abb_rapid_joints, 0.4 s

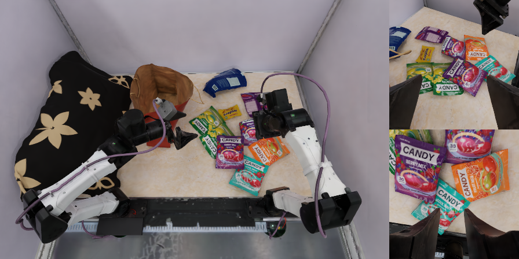R joints 12 66 68 -63 1 1, 243 -258 203, 47 9 -88, 18 -98 -1, 36. L joints -42 58 51 0 22 1, 225 19 311, 43 -89 -12, -90 -44 4, 90. Camera -163 -24 957, 50 3 -87, 0 -100 -3
T_ROB_R: MoveAbsJ [11.6,66.4,68.1,-62.6,0.8,1.0], vmax, fine, tool0;
T_ROB_R: g_MoveTo 35.7;
T_ROB_L: MoveAbsJ [-41.9,57.9,50.6,0.1,22.0,0.7], vmax, fine, tool0;
T_ROB_L: g_MoveTo 90.1;

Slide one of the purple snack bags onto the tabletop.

T_ROB_R: MoveAbsJ [13.5,75.2,59.6,-60.0,-1.3,0.4], vmax, fine, tool0;
T_ROB_R: g_MoveTo 0.0;
T_ROB_L: g_MoveTo 91.0;
